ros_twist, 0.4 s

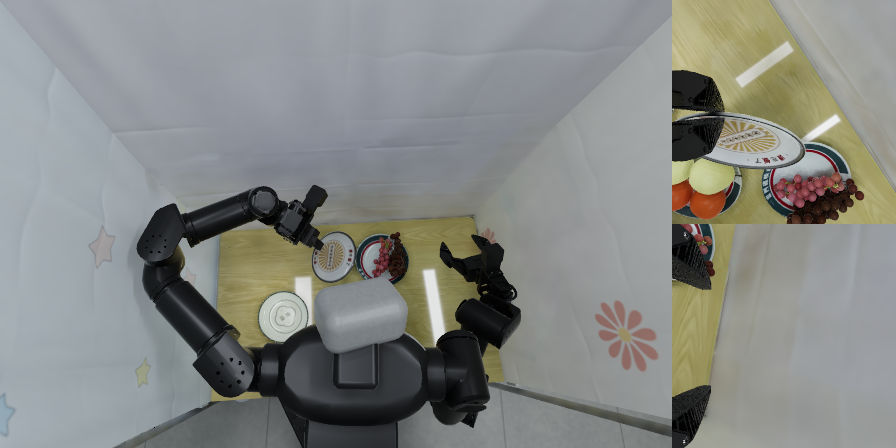R 380 -340 244, 80 21 -57, 26 -97 1, 92. L 351 99 203, -2 -26 -97, -50 -83 24, 4. Camera 57 45 1373, 30 0 -95, 3 -100 1

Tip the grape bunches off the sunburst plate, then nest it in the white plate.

right_twist: {linear: {x: 0.000, y: 0.000, z: 0.000}, angular: {x: 0.00, y: 0.00, z: 0.00}}
right_gripper: {position: 0.092}
left_twist: {linear: {x: -0.049, y: 0.053, z: -0.027}, angular: {x: -0.27, y: 0.24, z: -0.57}}
left_gripper: {position: 0.000}
